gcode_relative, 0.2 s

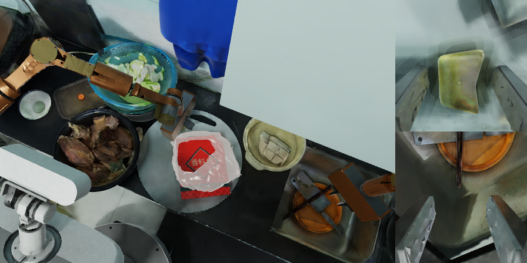R 412 -628 98, -9 6 -99, -56 -83 0, 30. L 460 -59 15, 1 -1 -100, -100 9 -1, 38. Camera 157 -257 1074, 28 12 -95, 40 -92 0

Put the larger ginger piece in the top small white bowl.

T1 G91 G1 X0.0 Y0.0 Z0.0 A0.0 B0.0 C0.0 S29.7
T2 G91 G1 X0.7 Y-1.5 Z-0.7 A-0.2 B-0.1 C0.2 S33.5
